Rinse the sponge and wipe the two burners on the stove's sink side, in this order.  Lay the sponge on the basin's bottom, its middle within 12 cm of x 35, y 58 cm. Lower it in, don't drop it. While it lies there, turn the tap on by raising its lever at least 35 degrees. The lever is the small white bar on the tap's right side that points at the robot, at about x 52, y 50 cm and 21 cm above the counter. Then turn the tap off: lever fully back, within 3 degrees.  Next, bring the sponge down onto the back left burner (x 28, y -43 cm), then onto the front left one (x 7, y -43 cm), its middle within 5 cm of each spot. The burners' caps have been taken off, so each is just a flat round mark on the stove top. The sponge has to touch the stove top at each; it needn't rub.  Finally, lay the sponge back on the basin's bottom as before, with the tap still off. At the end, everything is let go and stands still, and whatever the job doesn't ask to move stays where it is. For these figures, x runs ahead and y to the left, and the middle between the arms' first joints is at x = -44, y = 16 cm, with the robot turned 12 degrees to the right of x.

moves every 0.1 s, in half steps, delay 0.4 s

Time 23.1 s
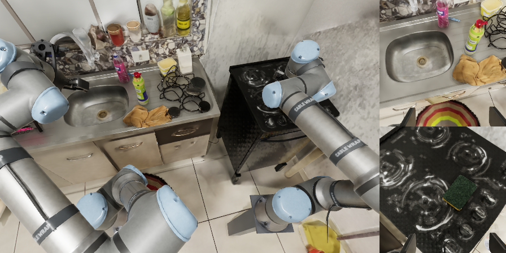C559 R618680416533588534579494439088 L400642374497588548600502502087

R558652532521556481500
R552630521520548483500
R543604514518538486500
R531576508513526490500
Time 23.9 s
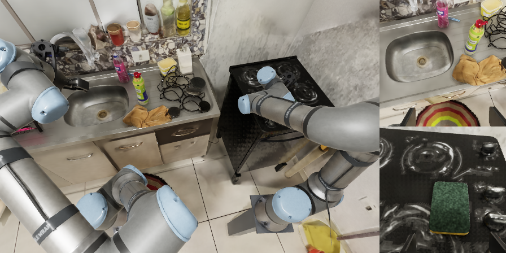C559 R632719429561577521534498406088 L400642374497588548600502502087

R502504500
hold
hold
R506510503
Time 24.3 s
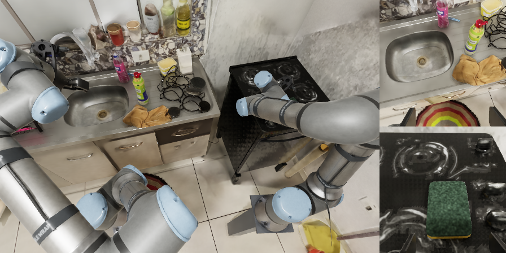C559 R634723429564575519529500404088 L400642374497588548600502502087

R513520506
R519528509
R527534510
R529536512
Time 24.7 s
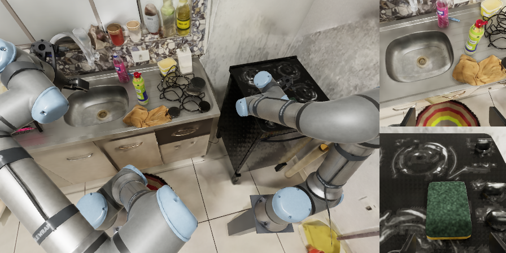C559 R635724429564574519528500404088 L400642374497588548600502502087

R529538512
R523528509
R523528507
R525528507
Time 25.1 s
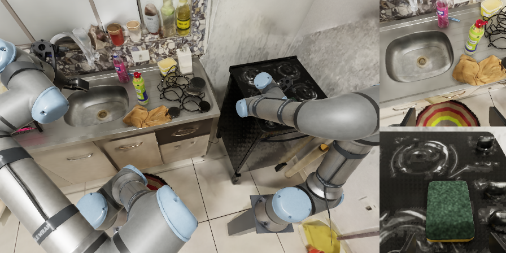C559 R636727430564574519528500404088 L400642374497588548600502502087

R529532508
R531534508
R525528507
R524524505
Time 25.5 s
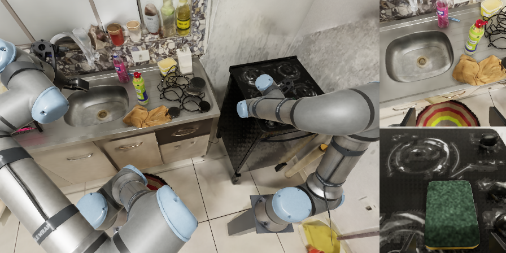C559 R639730431564574519528500404088 L400642374497588548600502502087

R520520505
R516514504500498502460
R512510504500498502460
R508506503500498502460
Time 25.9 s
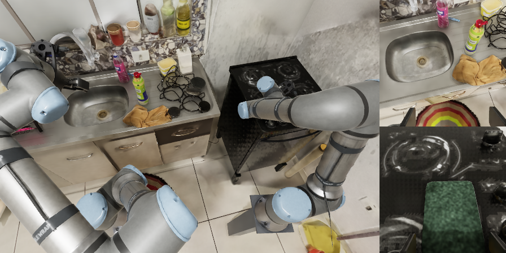C559 R642735432565574519528500404088 L400642374497588548600502502087

R504504501
R502502500500500500460
R502502498500500500460
R502482498500500500460
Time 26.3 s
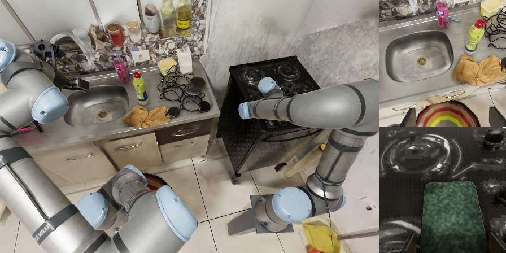C559 R644737433564574519529500404088 L400642374497588548600502502087

R502462498500500500460
R494432499500496500490
R486404502500490500490
R469400506500480500490
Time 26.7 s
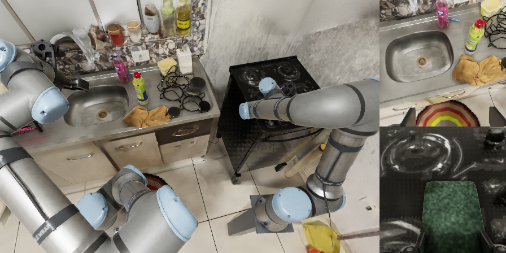C559 R645737433564574519529500404065 L400642374497588548600502502087

R453404508500470500490
R449420507500466500490
R451436506500466500490
R463454505502474500490
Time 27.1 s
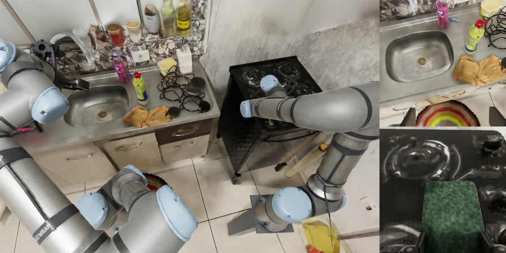C559 R644731433564574520530499405065 L400642374497588548600502502087

R475470503502484500490
R486482502502490500490
R492488503
R494492501
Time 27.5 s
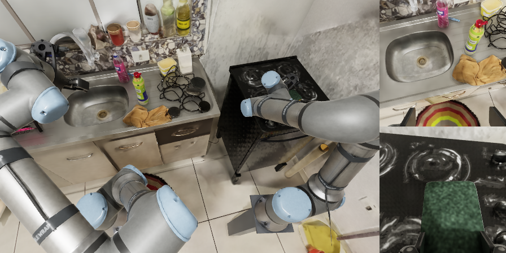C559 R639721433561575528542499409065 L400642374497588548600502502087

R496494501
R496496501
hold
hold
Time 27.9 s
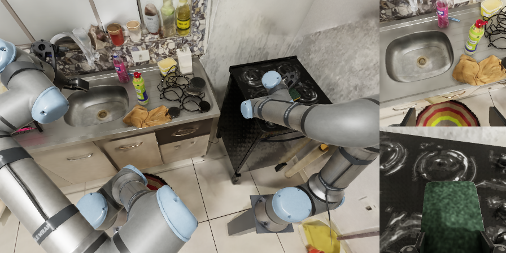C559 R637719434559574531547499412065 L400642374497588548600502502087

hold
hold
hold
L500502500
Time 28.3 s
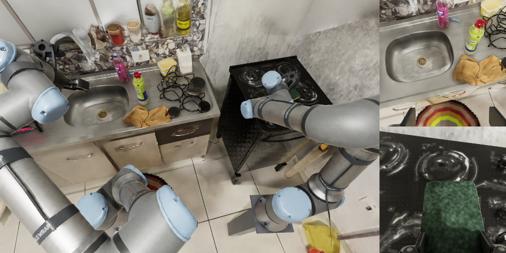C559 R637718434559574532548500412065 L400642374497588548600502502087

L501504504498506500500
L501510506496514501500
L502518512494526501500
L506526517490536503500
L507532521488548502500
L509538525488556502500
L512544530488566502500
L514548532488572500500
L516552532488580498500
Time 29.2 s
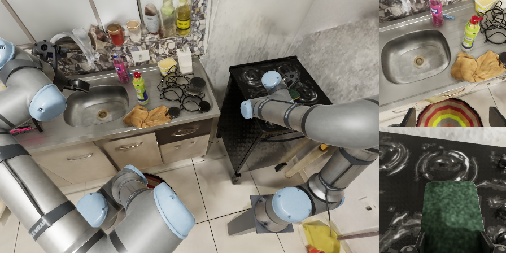C559 R636718434559574532548500412065 L400644376501589546600503493087

L518556533490584497500
L520558533493588495500
L522560533495590493500
L524560533497590492500
